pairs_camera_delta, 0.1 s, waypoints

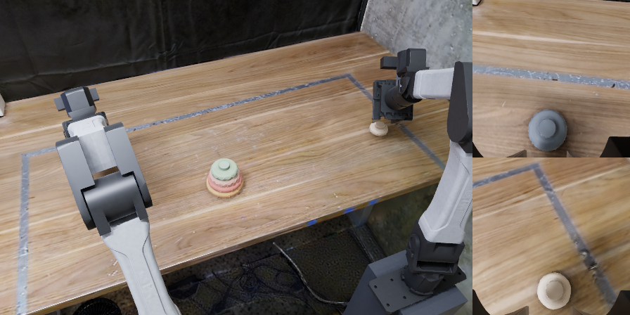R 404 -101 1046, 4 3 100, 100 5 -5, 48. L -350 -5 960, -35 2 94, 88 -33 33, 47. Camera 746, 0 -69 -72

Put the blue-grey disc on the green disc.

R: position x=+0 y=+0 z=-1 rotation rx=-0.3 ry=-0.3 rz=-0.6 grip=-1 | L: position x=-1 y=-9 z=-1 rotation rx=+1.9 ry=+0.9 rz=+0.9 grip=+1
